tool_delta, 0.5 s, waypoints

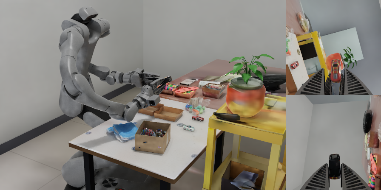R 118 608 1886, 62 -30 72, 25 95 18, 29. L 94 608 1940, 85 -12 -51, -24 -95 -19, 45. Camera 818, 0 34 94, 100 0 0

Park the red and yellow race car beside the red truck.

R499504500501502501493 L500500500500500500501
